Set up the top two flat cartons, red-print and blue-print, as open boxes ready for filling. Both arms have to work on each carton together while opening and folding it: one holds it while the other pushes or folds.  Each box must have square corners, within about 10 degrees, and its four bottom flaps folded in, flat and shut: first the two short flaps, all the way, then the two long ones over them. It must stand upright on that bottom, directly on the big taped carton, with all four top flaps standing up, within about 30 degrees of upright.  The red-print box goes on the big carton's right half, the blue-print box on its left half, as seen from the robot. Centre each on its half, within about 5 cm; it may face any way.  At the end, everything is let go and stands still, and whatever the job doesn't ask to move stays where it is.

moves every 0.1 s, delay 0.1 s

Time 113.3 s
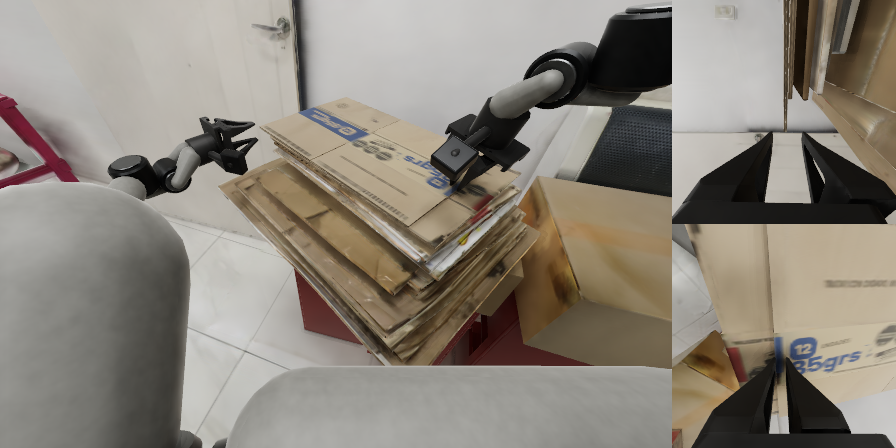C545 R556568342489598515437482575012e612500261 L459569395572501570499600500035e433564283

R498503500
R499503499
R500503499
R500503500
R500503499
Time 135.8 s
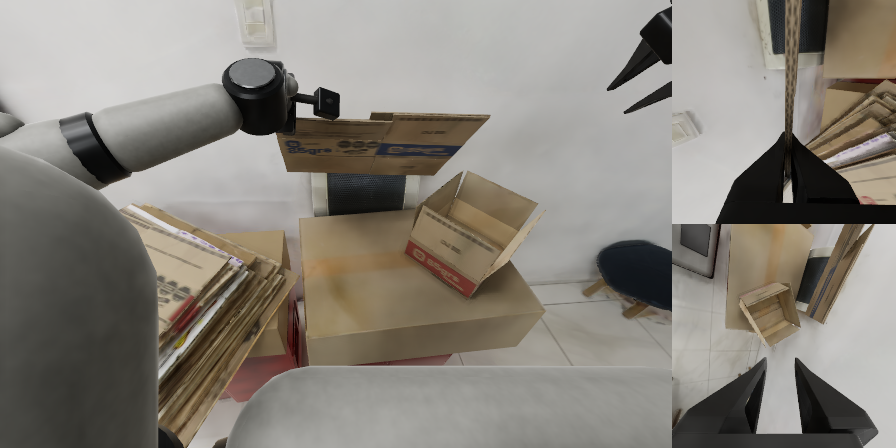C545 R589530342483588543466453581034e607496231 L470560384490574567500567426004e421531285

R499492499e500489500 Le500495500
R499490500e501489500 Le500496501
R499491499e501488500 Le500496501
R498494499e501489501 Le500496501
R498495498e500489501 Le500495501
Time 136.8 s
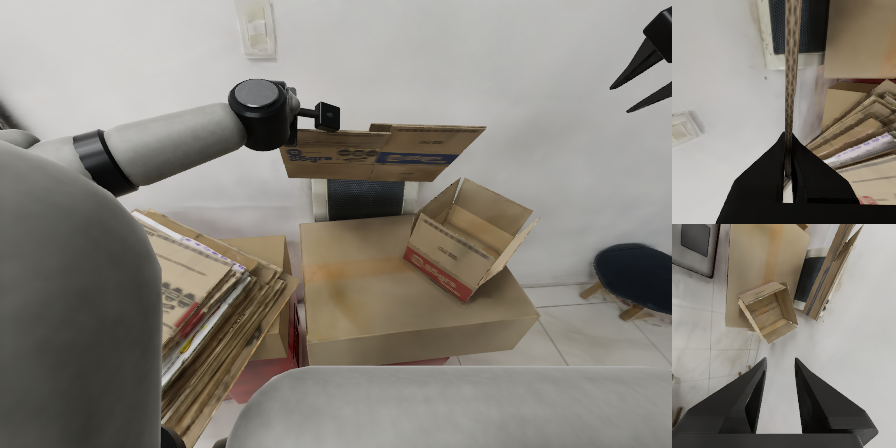C545 R591533341483588544467453582034e608499230 L471568385491574567499567426004e422537286

R498501499e501497500 Le500500500
R498503499
R498502500
hold
hold
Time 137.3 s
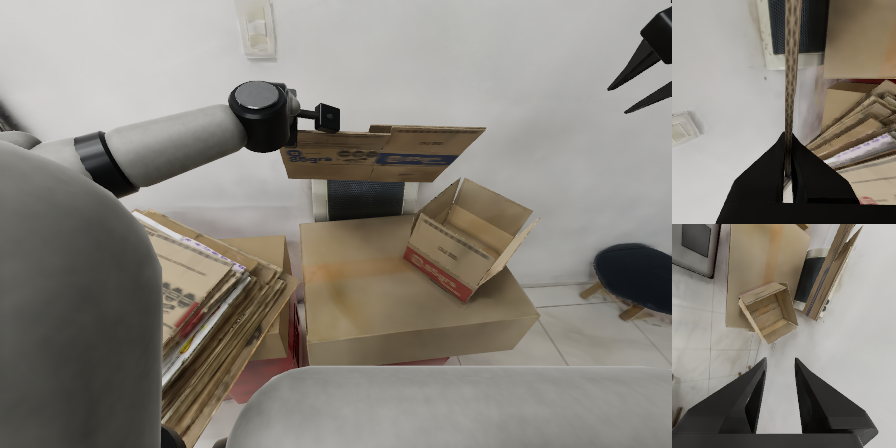C545 R591534342483588543466453582034e608499231 L471569384491574567499567426004e422537286

hold
hold
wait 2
R489496509500502501500 L500493502
R478493519501505501500 L500488505
R470491525501505501500 L500485506
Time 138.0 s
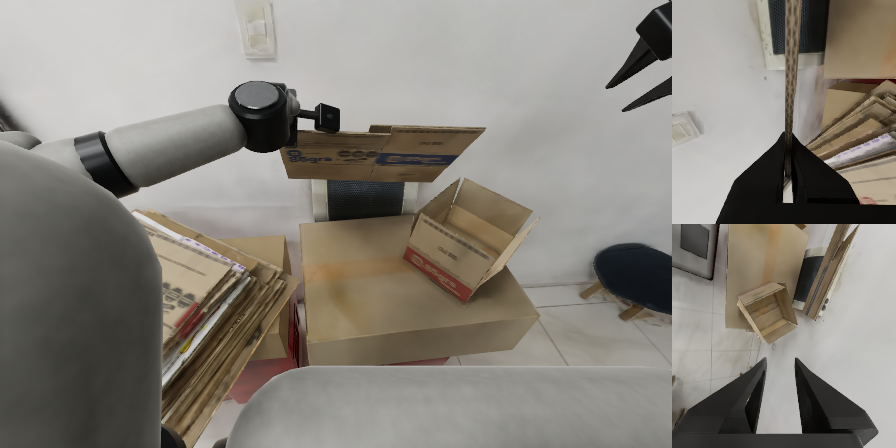C545 R587533346485588544472453584034e608499234 L471568385490574566499567425004e422537287

R477494516 L501486504
R480491517502503500500 L502484505
R479491521502506501500 L502484505
R471488526502506501500 L502481507
R478492517 L502484505
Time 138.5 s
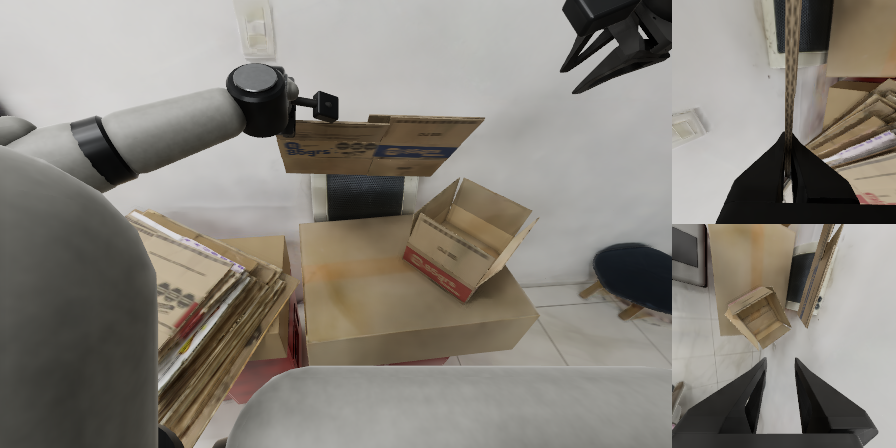C545 R576531354486588545478453585034e607497244 L471563387490574566500567426004e423535288

R480492516501503500500 L502486504
R480490521502506501500 L501486504
R474488526502506501500 L501481506
R480492517502503500500 L501483505
R482491518502504500500 L502485505
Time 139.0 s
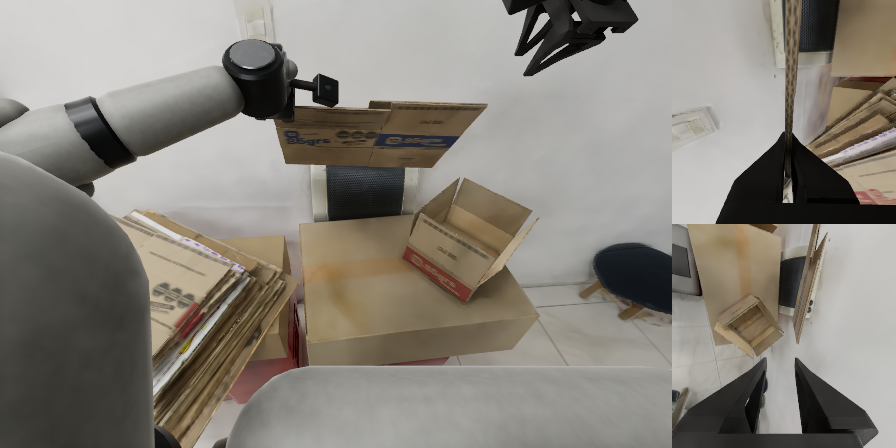C545 R563528363488588546484452586034e603496258 L471557389490574567500567426004e424532289

R480489522502506500500 L502486505
R474487527502506500500 L502481506
R479492517 L503484504
R482491517502504500500 L502485504
R482490522502507500500 L501485504
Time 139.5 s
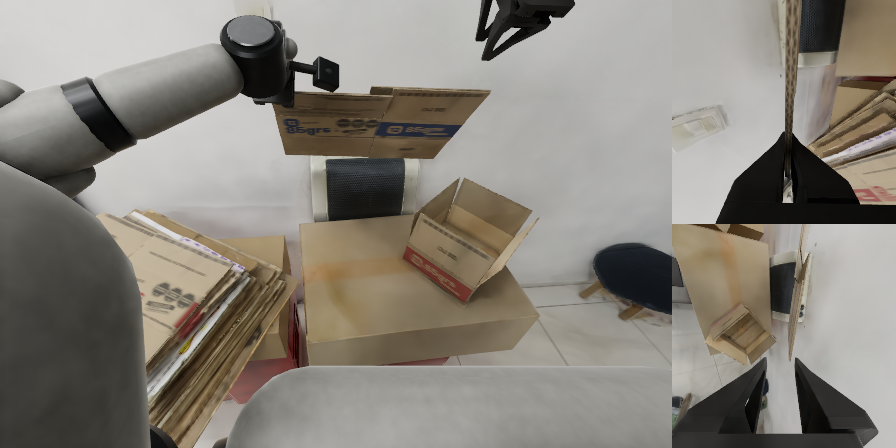C545 R554526372490587549491451587034e598495269 L471553391490574566499567426004e425530290

R476488527502507500500 L501481506
R478492515 L503484504
R479495514501503500500 L502485504
R481495517501505500500 L501485504
R480495520501505500500 L501482505
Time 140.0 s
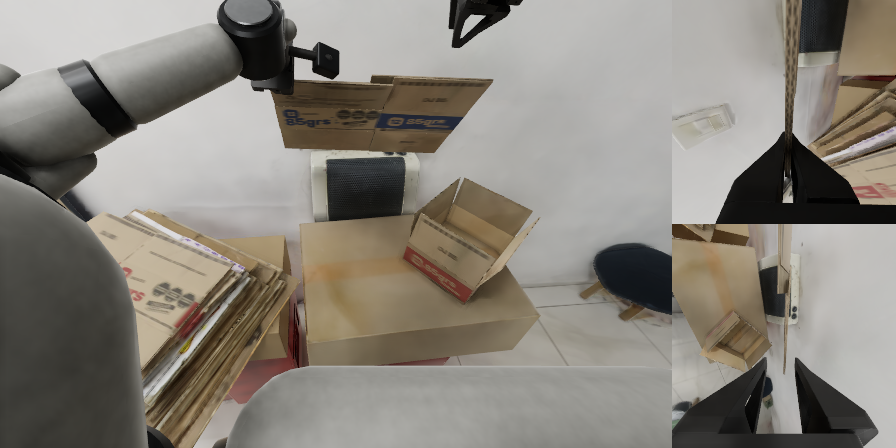C545 R545523382494586551500449586034e590495278 L470548394490574566500567425004e427528291

R481498512 L503484504
R488502508 L503490502
R492504507 L501495500
R495505507 L501496500
R495505507 L501495500
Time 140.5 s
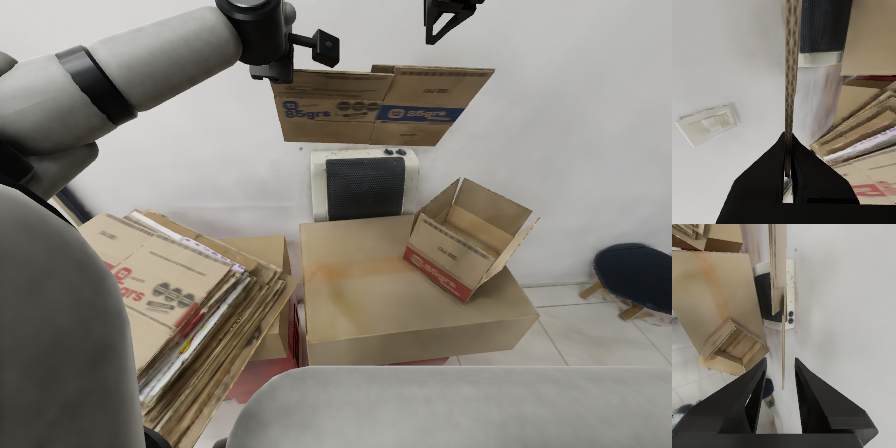C545 R536525385493586550500450587034e584495285 L471545395490574567500567426004e428527292

R495503505 L501495500
R498501506 L501496500
R500500506 L501496500
R500501506 L500498500
R499501505
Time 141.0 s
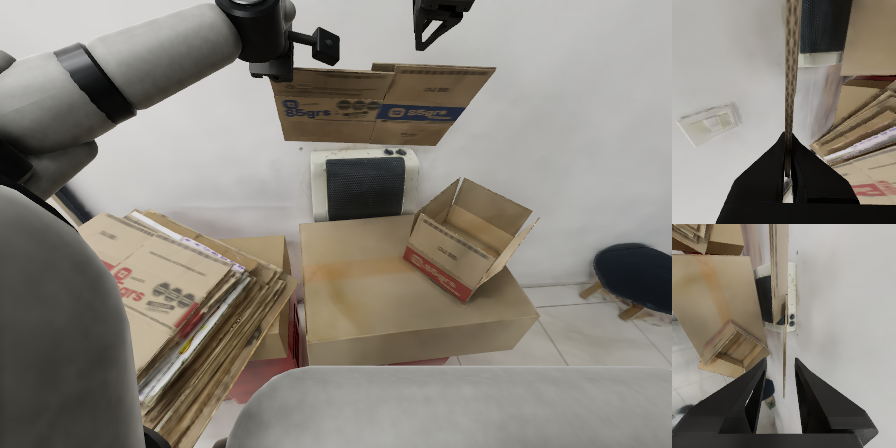C545 R533527386493587550500450587034e582496287 L471544395490574567499567426004e428527292

R500501505
R501500505
R503499504
R504498504
R504498504
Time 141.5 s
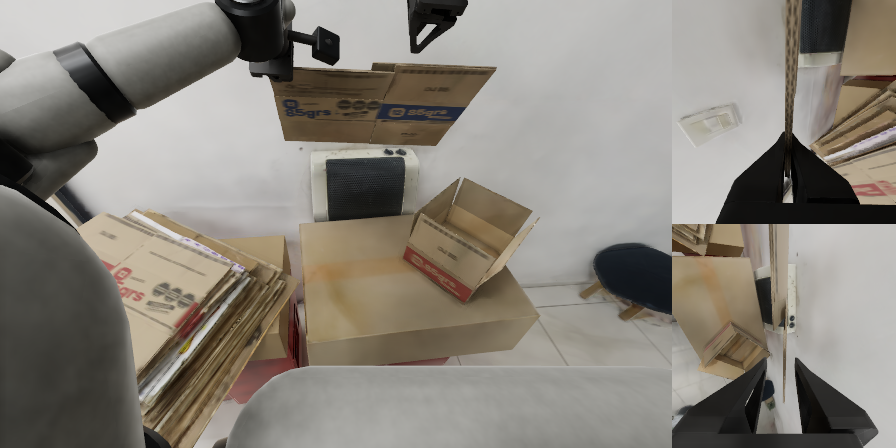C545 R532527387493587550500450587034e582496288 L471544395490574567499567426004e428527292

R504498503
R504498503
R503498502
R502498502
R501498501
hold
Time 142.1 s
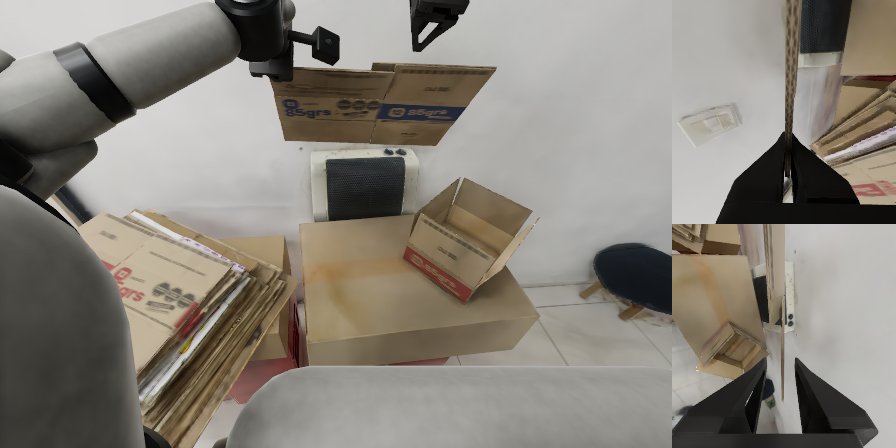C545 R533527388494586551501449586034e581497289 L471544395490574567499567426004e428527292

hold
R497512508
R494524515
R495523511
R497522509
R499519512
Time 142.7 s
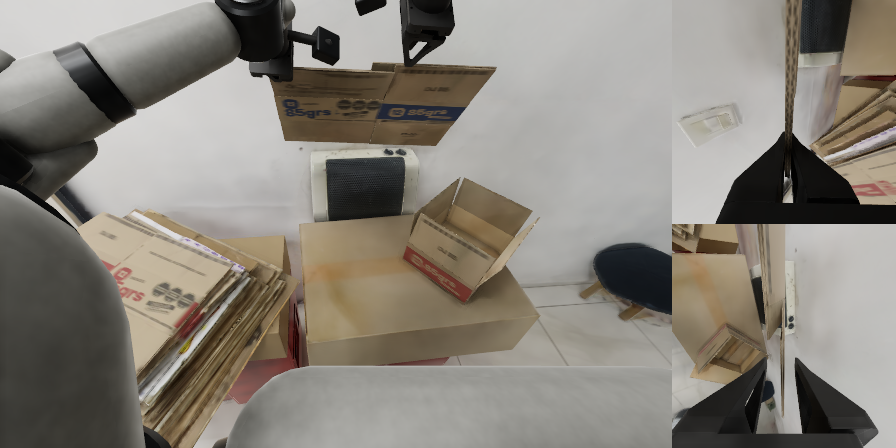C545 R532535392495586551501449586034e579501293 L471544395490574567499567426004e428527292

R498523515
R497528514
R496515511495498500489 L500500499502500500497
R497503507490498500489 L500500498504500500497
R497496504487498500493 L501501498505500500497
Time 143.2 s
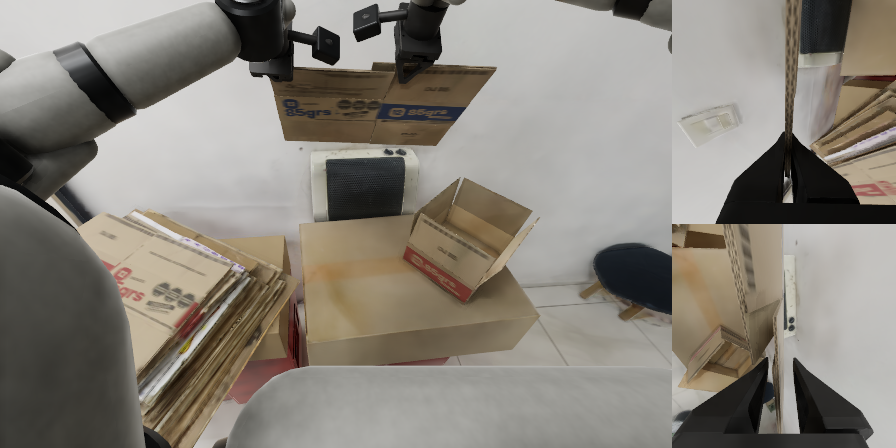C545 R533544399495589546502454589022e575505297 L472543394491573568498568427004e427527291

R495493504488498500500 L499503498505499500497
R483494502492498500500 L497503499504499500497
R474496499497498500500 L498502499
R471497497 L499502499
R482496497
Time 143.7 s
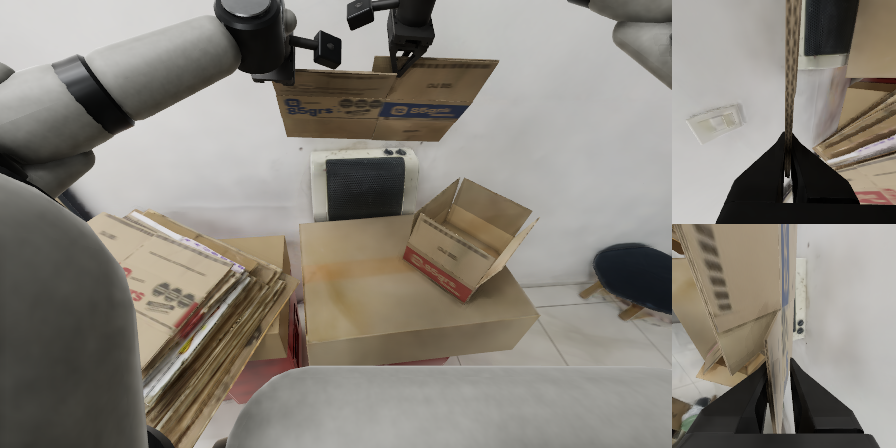C545 R524542401494593536500464593022e565505301 L472544394491570571499571430004e426528291

R490496498499500500494
R492497498499500500494
R491496499
R489496498
R490496497
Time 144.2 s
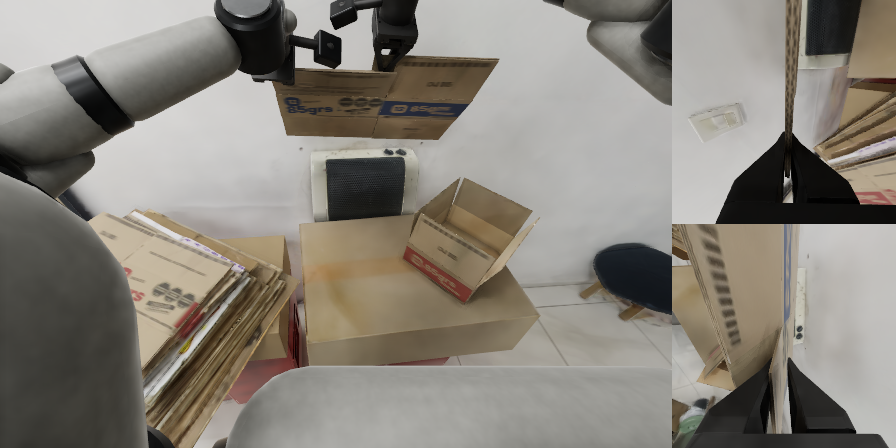C545 R521542401494593536500463593016e562505302 L472544394491569572499572431004e426528291

R493497498
R495497499
R495497498
R494497497
R496497498
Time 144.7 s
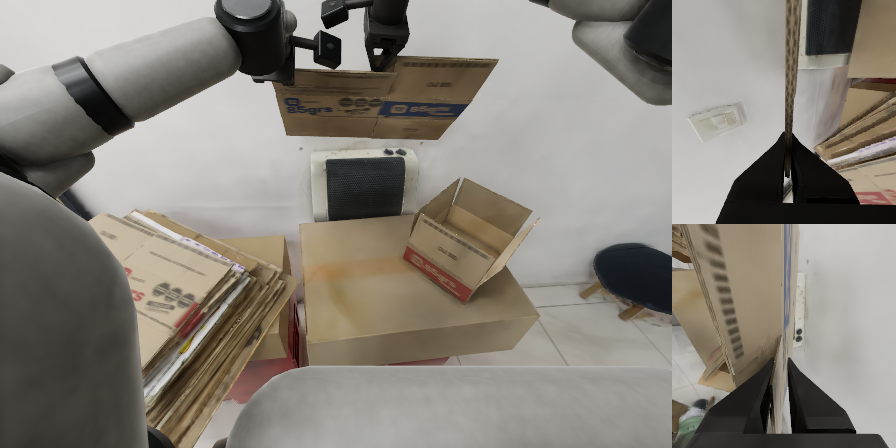C545 R518542401494593536500463593016e559505302 L472544394491569572499572431004e426529290

R498497498499500500484
R499497498499500500484
R500496499500500500495
R500496499
R500496499
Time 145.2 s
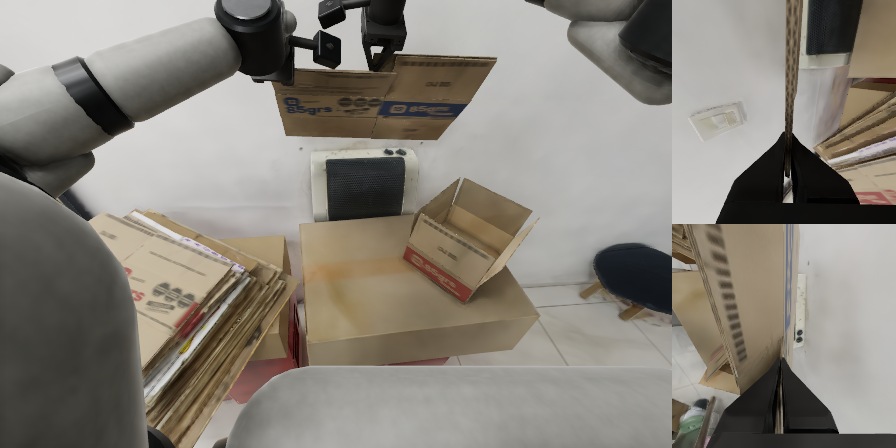C545 R518542401494593536500464593002e559505302 L472543394491569572499572431004e426529290

R500497499
R499497499
R499497499
R499497499
R499498499
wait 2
L499500500499500500540
L499500500499500500540
L499499501500500500539
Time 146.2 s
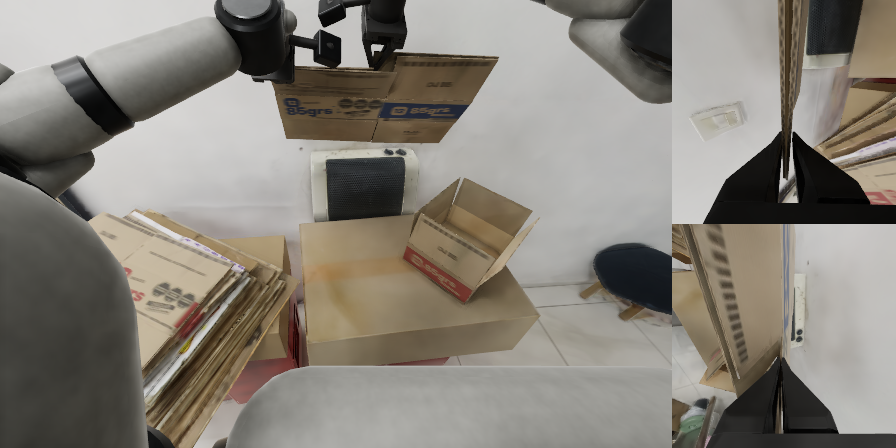C545 R518540400494593536500463593002e559505302 L472543394491569572499572431038e426528290

R501502500 L500499500500500500518
R501502500 L500500500500500500506
R500502500
hold
hold
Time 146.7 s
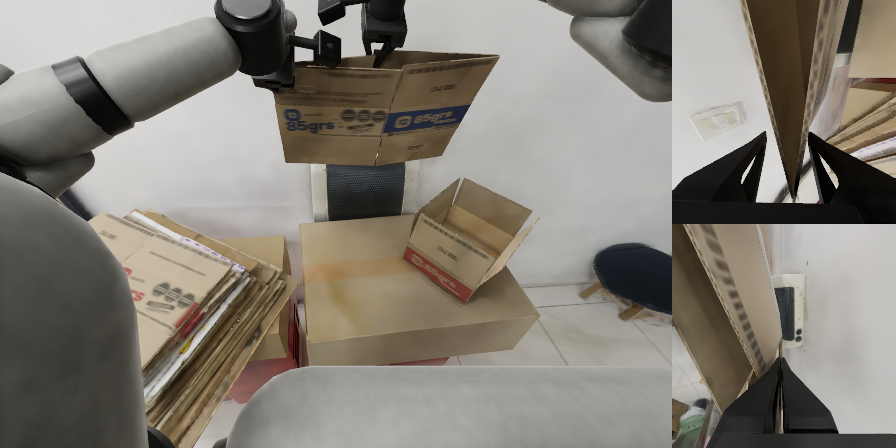C545 R518541400494593536500463593002e560504302 L472543394491569572499572431050e426528290

R500494501506496501499 L500495490500500500521
R500486503513492501499 L500491481500500500521
R502481502517491501499 L500489475500500500513
R506481501517491502499 L498490475
R501484496516491503499 L498488474
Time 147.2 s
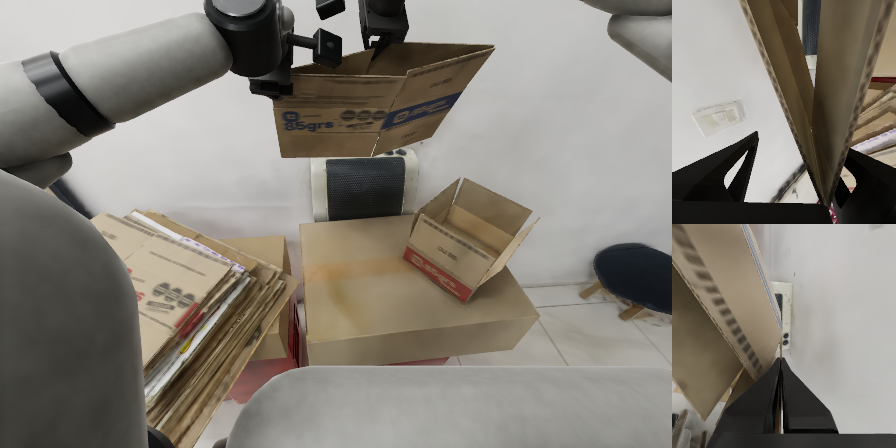C545 R516534400487584553490446584002e570504299 L472541386491569572499572431070e422526285

R498485493516491503499 L497488473
R495487487516490503499 L490498473498502494500
R493487484516490504499 L483508472496504488500
R498490477514489505499 L473522479495504486500
R503493472511487504499 L473536482492505485500e477495456
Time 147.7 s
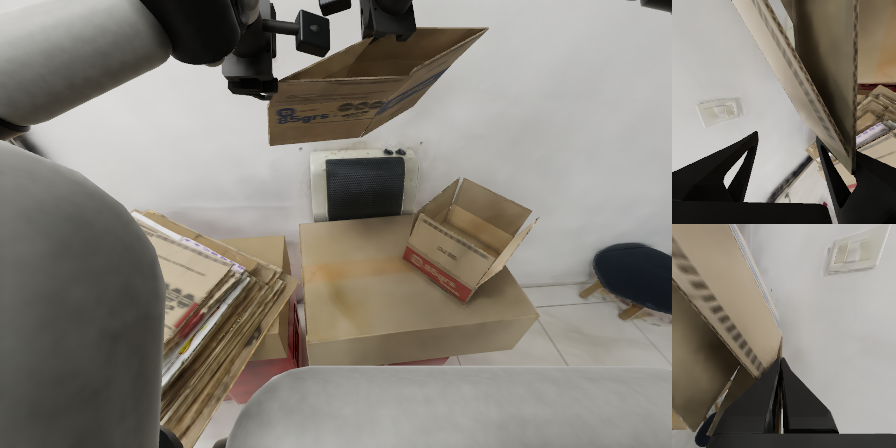C545 R511527390468564569480424561002e586504291 L467541372509572569506569428070e414523272

R508497482506492502499 L481528490494502491500e488486468
R515498484504492501499 L481521490496501492500
R518499476503488502499 L482513491498503489500
R517499474502488502499 L477518491496502491500
R521498477503490501499 L475522491495501491460
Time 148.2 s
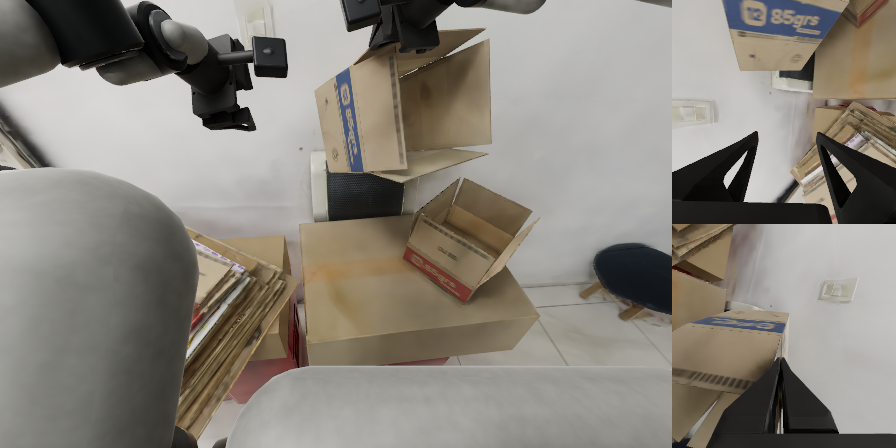C545 R517528379455561566472421554002e598505281 L460551367526574562512562422070e410515257

R519496472503487501499 L478518489496503488460
R515496474503488502499 L477514490496502490460
R519496477503489502499 L478513492497501491464
R518497472503486502499 L482514491497503488480
R515497474502488502499 L483515491497503489500
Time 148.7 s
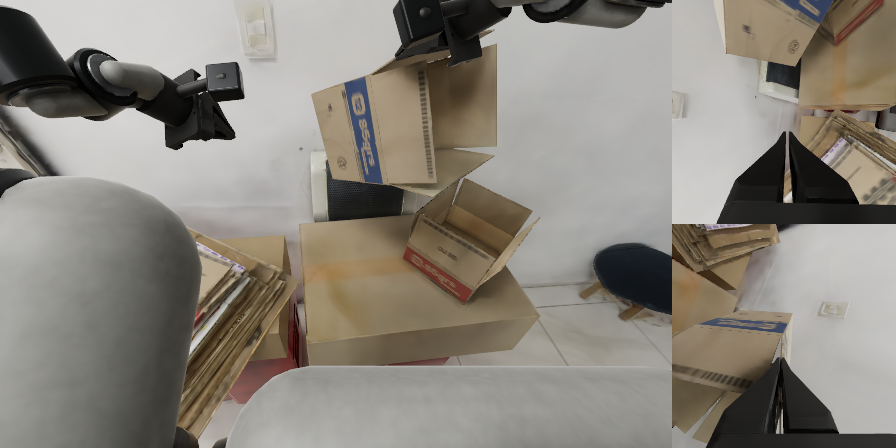C545 R524528365440558555461419543002e607505268 L453559362545570555518554417000e413505250

R518496475503489502499 L486513492496502490500
R517496470503487502499 L493513489495504488500
R515496473502488502499 L493512490496503489500
R517496475502489502499 L496512491496503489500
R517496471503487502499 L503509490496505487500
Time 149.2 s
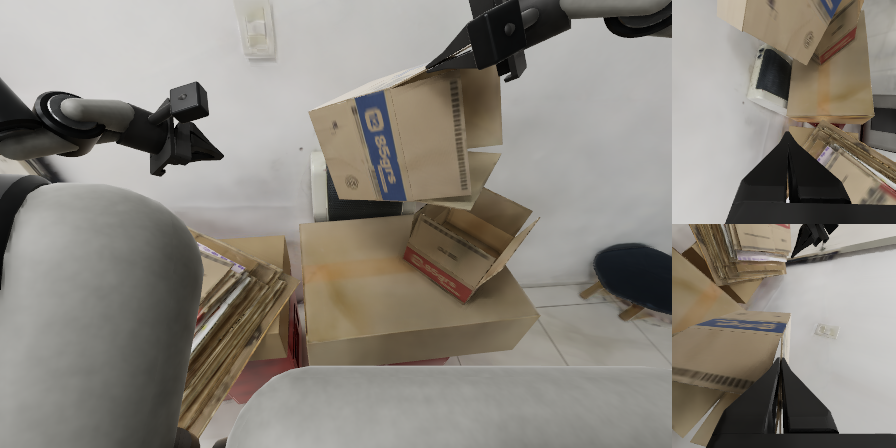C545 R531528350427555541454417530002e611504255 L449566356563562546522543413000e413507250

R517497475503489502499 L502508492496504489500
R519496477503489501499 L508509492496504488500
R520497473503487501499 L513506491496504487500
R518497476503489501499 L512507492496503489500
R519498476502490502499 L515505492496504489500
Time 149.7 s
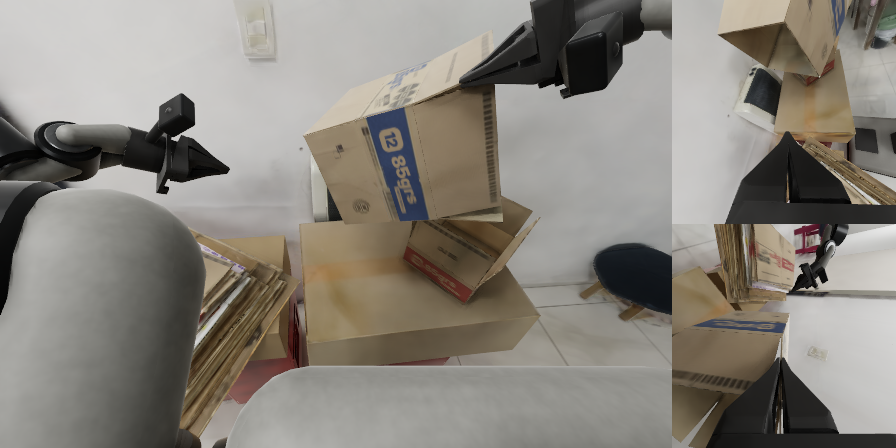C545 R538528337420553527450415518002e612503249 L453570352576552538523534409000e411511252

R518498471502487502499 L519503492496505487500
R517498475502489501499 L518503493496504488500
R518498476503489501499 L519504492495504488500
R519497470503486502499 L522502491496504487500
R518498474502489502499 L521502492496504488500
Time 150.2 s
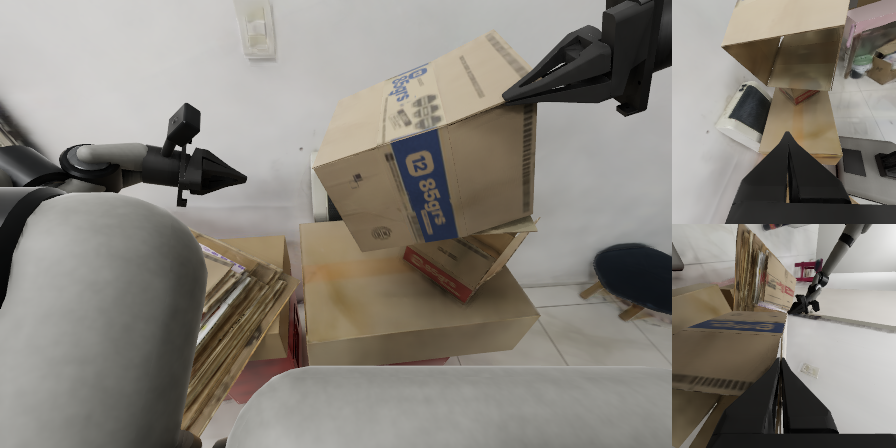C545 R547528322414550509450414502002e612503246 L463571348589536529522522405000e409518255

R510499489501495501499 L525503490495505486500
R503498497 L531501488495507483500
R502497500 L535503486494508481500
R502497499 L534504486494507482500
R502497499 L531502488495506483500
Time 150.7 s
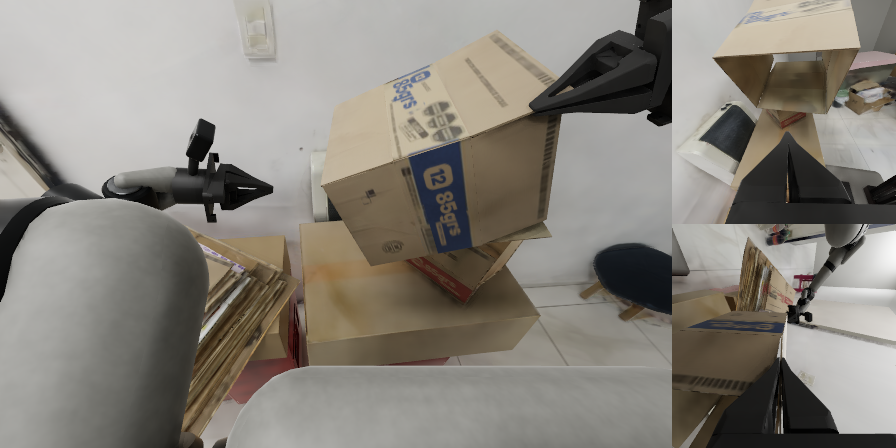C545 R548528320414550507450413500002e612503245 L477573343598513517516509402000e408528258

R501498499 L527501489495506485500
R501498500 L522501491496505488500
L514500494498503493500
L511499495498502494500
L511498496498502494500
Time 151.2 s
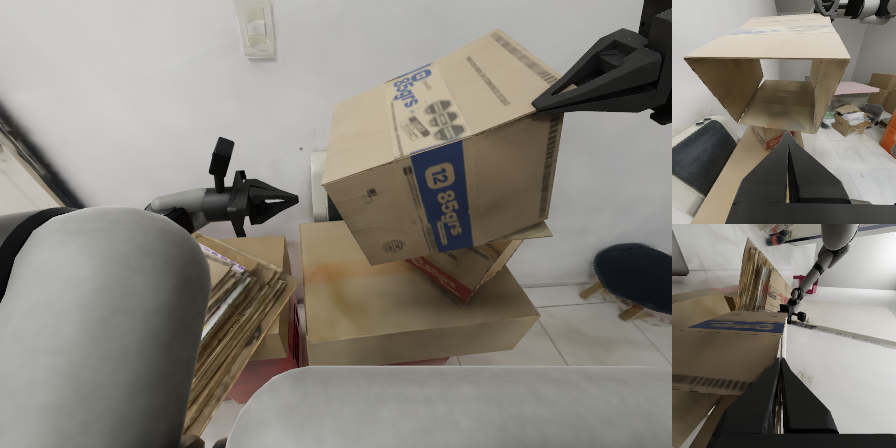C545 R549528320413550507450413500002e612503245 L484574340599500512512502401000e407536260

L512499495498503493500
L511499495498503494500
L508500496498502495500e502504504
L506500497498501496500
L505498500
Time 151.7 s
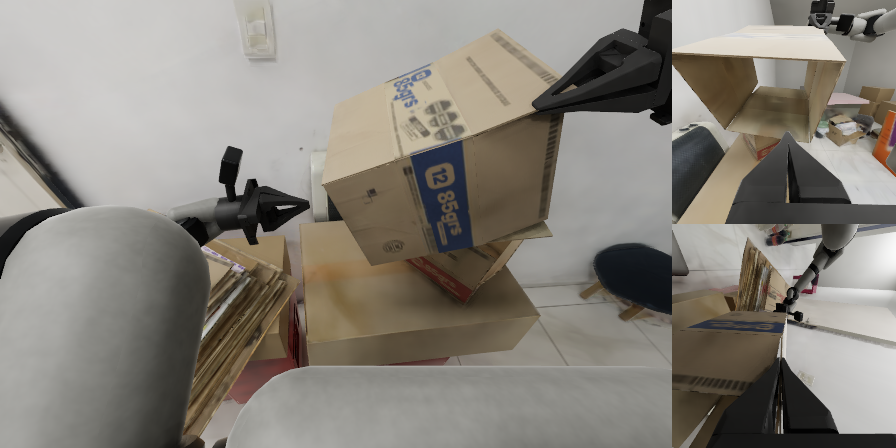C545 R549528320413550507450413500002e612503245 L489576337599491508508496400000e408540261

L505494501501501497500
L505496500500501497500
L504497500
L501498500
L501498500
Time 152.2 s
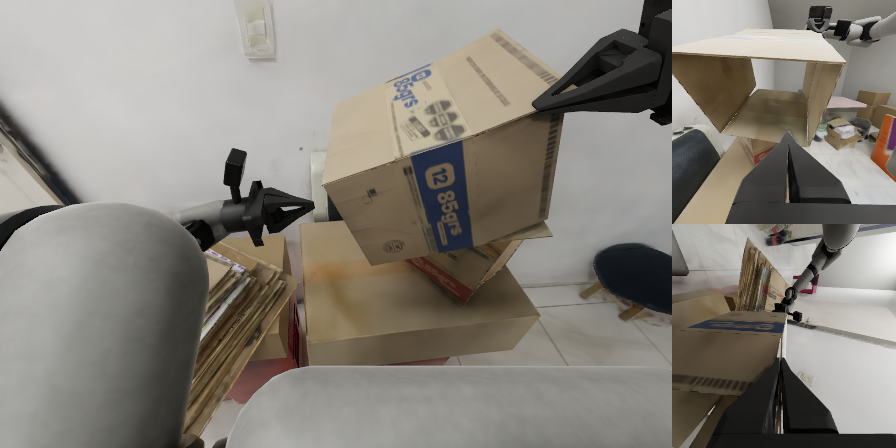C545 R549528320413550507450413500002e612503245 L491574337599488507506497400000e408540262

L501498501
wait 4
L512482501
L525465502500501501500
L531452501
L526453502502501502500
L508458501
L493459499
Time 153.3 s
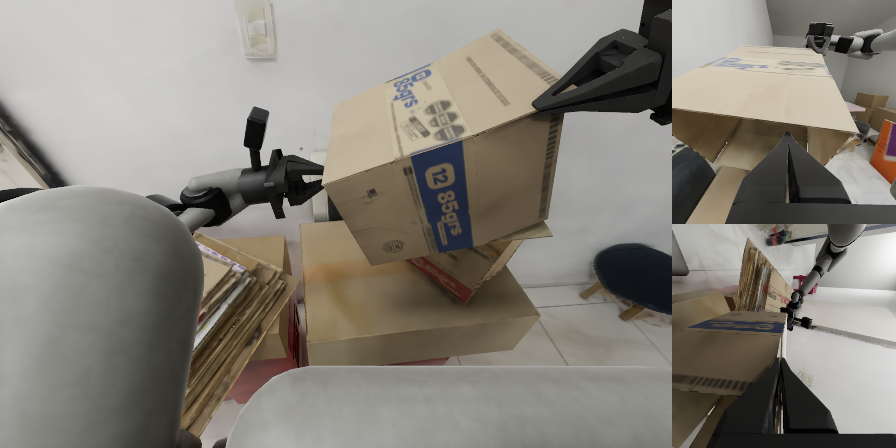C545 R549528320413550507450413500002e612503245 L502555338599487506505497400000e409534262

L483464498
L482466496
L488494494
L495522492
L499539490
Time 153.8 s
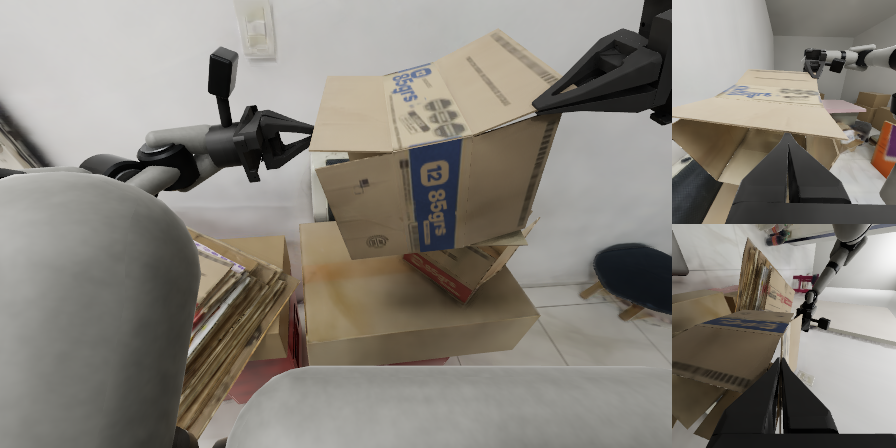C545 R549528320413550507450413500002e612503245 L495546337599489506506500400000e409523258

L499528494
L499525495
L500529491
L500538488
L499527493
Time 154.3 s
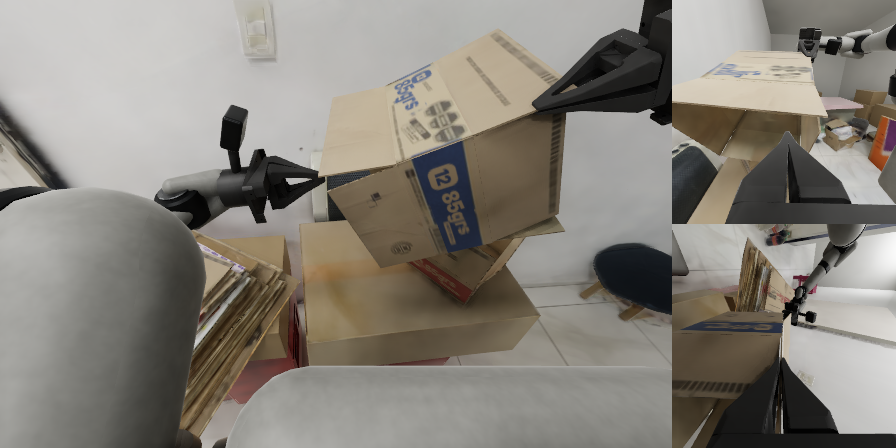C545 R549528320413550507450413500002e612503245 L495562332599489505505498400000e408530259

L503522490
L506524484
L509531478
L507521484
L507517484e502505502
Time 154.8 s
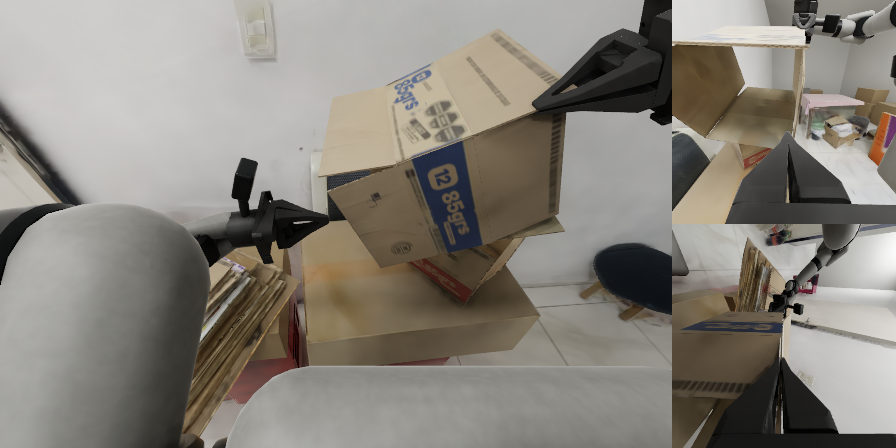C545 R549528320413550507450413500002e612503245 L497575325599490506506497400000e408536259

L509521480e502507502
L509527479
L505516488
L517509489
L528504491
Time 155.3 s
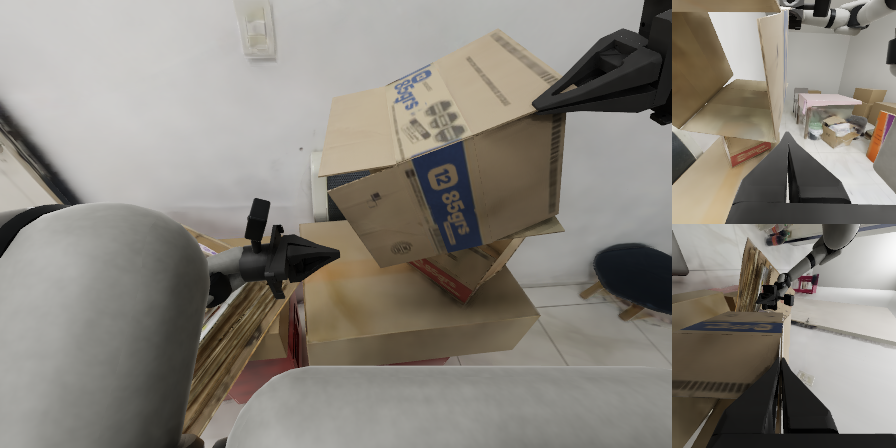C545 R549528320413550507450413500002e612503245 L502583317599490506506498400000e409541260

L531500490
L525495507
L520494523
L516492525
L511492529
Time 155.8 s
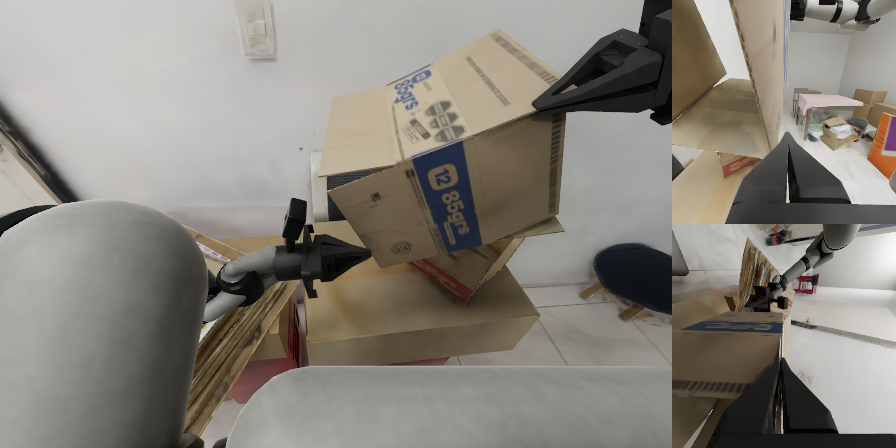C545 R549528320413550507450413500002e612503245 L514581321599489505505498400000e411548264

L510496533
L509495531
L517491524
L523489522
L523488520
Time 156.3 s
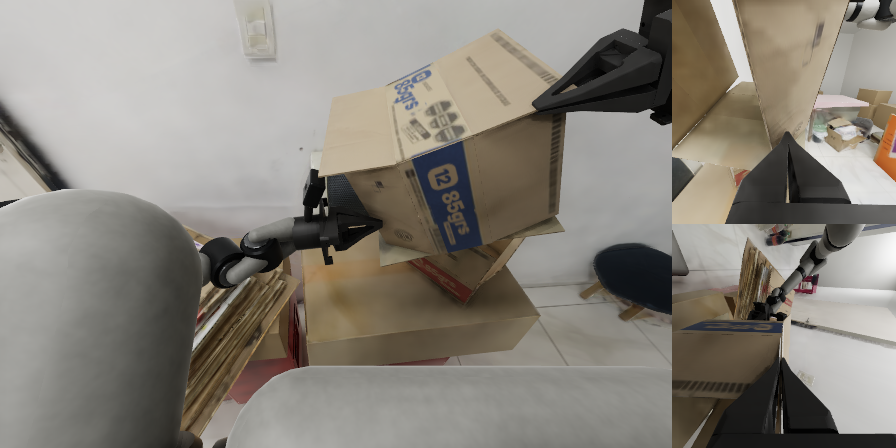C545 R549528320413550507450413500002e612503245 L522579334599489505505497400000e415555271

L526486514
L530485508
L523488503e509500513
L524488497
L528488494
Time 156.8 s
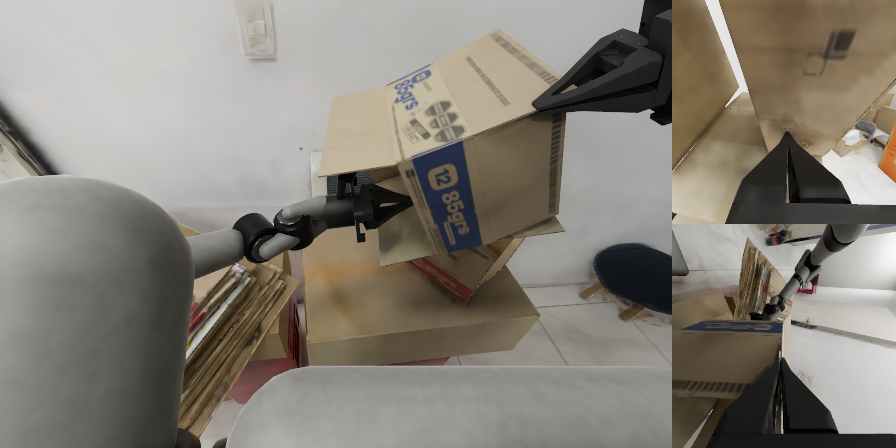C545 R549528320413550507450413500002e612503245 L533573338599488506506497400000e419559278

L521490495
L499498503
L481504512
L471509519
L478511516
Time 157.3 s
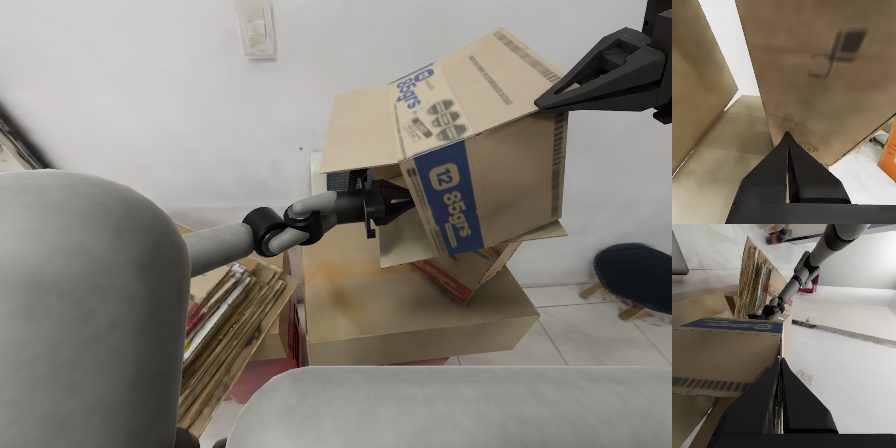C545 R549527320413550507450413500002e612503244 L531573342599489505505498400000e421559280

L479512514
L476511516
L469513523
L479510513
L482509515
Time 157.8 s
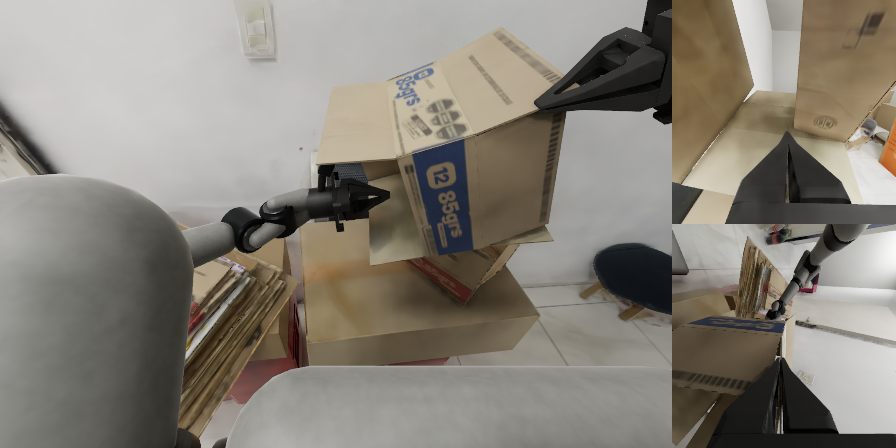C545 R549527320413550507450413500002e612503244 L521579349599490505505498400000e420560279

L479509520
L472512529
L484507516
L488505518
L487505524
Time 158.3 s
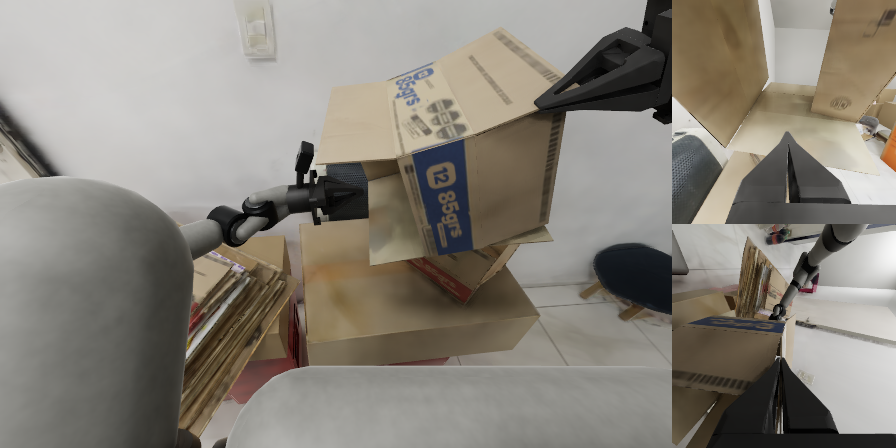C545 R549527320413550507450413500002e612503245 L512583359599490505505498400000e422562281

L480508534
L488505520
L496502521
L498500529
L495501539
